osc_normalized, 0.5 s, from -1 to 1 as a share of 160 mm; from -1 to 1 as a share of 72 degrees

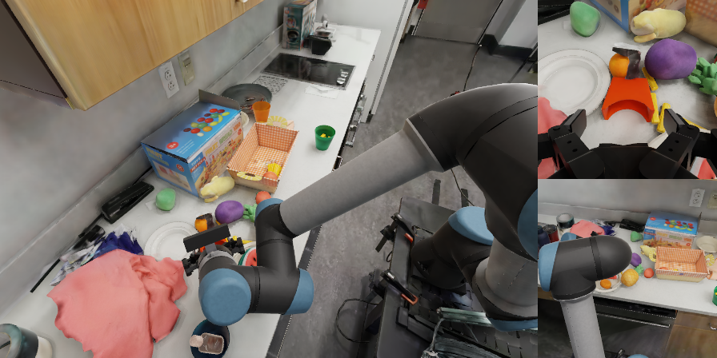R 595 261 75, 51 -49 -71, -69 -73 0, 85. Camera 342 486 685, 26 -62 -74, -92 -39 0

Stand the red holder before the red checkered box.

[0.059, -0.065, -0.156, -0.005, -0.002, -0.010, -0.99]
